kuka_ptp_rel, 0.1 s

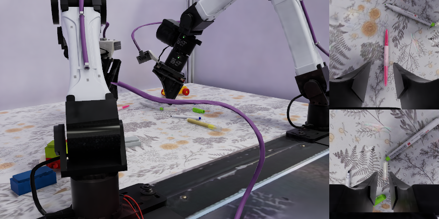R joints 15 114 79 -32 -17 -30, 407 -164 38, 30 37 -88, 75 -66 -3, 23. L joints -24 139 113 -22 35 30, 510 -14 56, 27 -75 -60, -94 -35 2, 43. Camera -381 498 258, 75 -62 -24, -63 -77 0

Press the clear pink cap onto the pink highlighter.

R: PTP_REL {A1 -0.01, A2 0.03, A3 -0.51, A4 0.68, A5 0.01, A6 0.02}
R: GRIP(22.9)
L: GRIP(44.0)
